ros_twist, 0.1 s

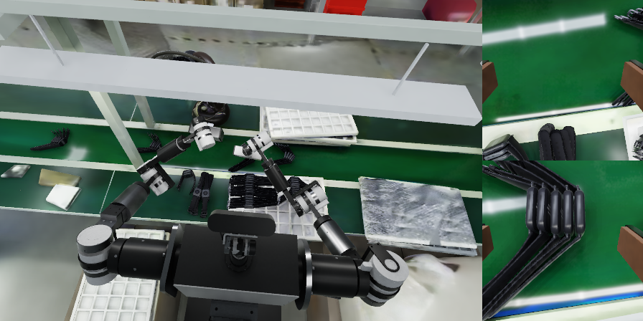R 614 -16 88, 49 -7 -87, -13 -99 0, 74. L 616 181 201, 42 -5 -91, -13 -99 -1, 74. Camera -176 0 1246, 55 2 -84, 8 -100 3

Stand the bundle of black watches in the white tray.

right_twist: {linear: {x: 0.157, y: -0.006, z: -0.253}, angular: {x: 0.01, y: 0.00, z: -0.07}}
right_gripper: {position: 0.074}
left_twist: {linear: {x: 0.000, y: 0.000, z: 0.000}, angular: {x: 0.00, y: 0.00, z: 0.00}}
left_gripper: {position: 0.074}
